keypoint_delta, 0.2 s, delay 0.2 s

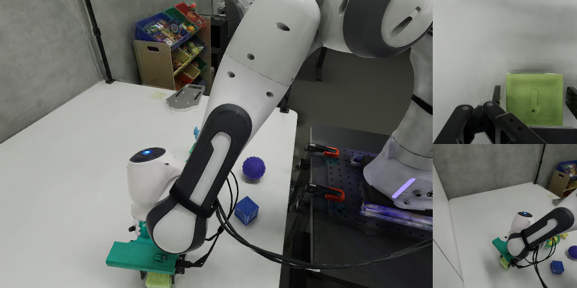R -142 630 222, -3 95 -30, -99 1 14, 74. Camera 663, 0 65 76, 100 0 0

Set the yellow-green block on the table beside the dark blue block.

R500500501502500498493499498
